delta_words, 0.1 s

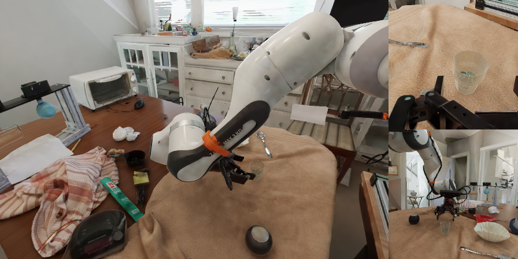R 174 461 486, 89 42 18, 19 0 -98, 87. Camera 529, -2 52 85, 100 3 0

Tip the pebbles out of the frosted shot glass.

R left 2 down 2 away 8 tipaway 1 ccw 1 open 1
